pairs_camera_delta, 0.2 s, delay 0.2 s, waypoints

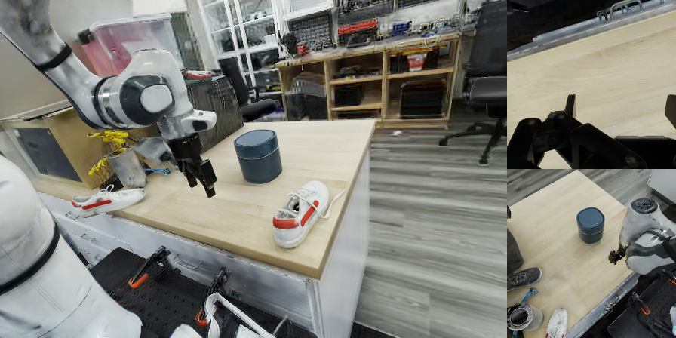R -135 59 664, 20 86 46, -66 -23 72, 87. Camera 431, -21 -86 -47

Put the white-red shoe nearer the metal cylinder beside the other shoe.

position x=-61 y=-2 z=+26 rotation rx=+0.8 ry=+2.0 rz=+0.6 grip=+1
